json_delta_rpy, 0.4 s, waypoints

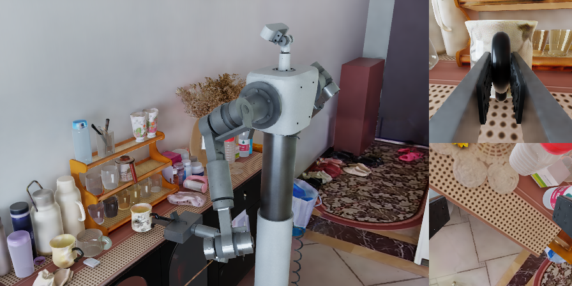R 401 -425 215, 26 2 -96, 62 -77 15, 94. L 345 395 71, 99 17 -2, 17 -99 -1, 13. Camera -710 1446 944, 55 -76 -34, -81 -59 0

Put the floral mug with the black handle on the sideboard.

{"right": {"position": {"x": -1.0, "y": -2.0, "z": 0.0}, "rotation": {"roll": -0.1, "pitch": 0.1, "yaw": 0.0}}, "left": {"position": {"x": 0.6, "y": 0.4, "z": -11.9}, "rotation": {"roll": -0.4, "pitch": -0.4, "yaw": 0.5}, "grip": 0.00}}
